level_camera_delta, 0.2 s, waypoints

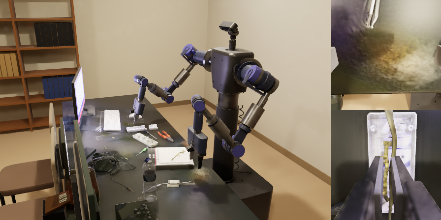R -222 822 1990, -24 97 -8, -30 1 95, 7. L 157 775 1337, -2 100 0, -34 0 94, 90. Camera 890, 0 34 94, 100 0 0

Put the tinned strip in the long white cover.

R498516515500504500493 L500500500500500500499
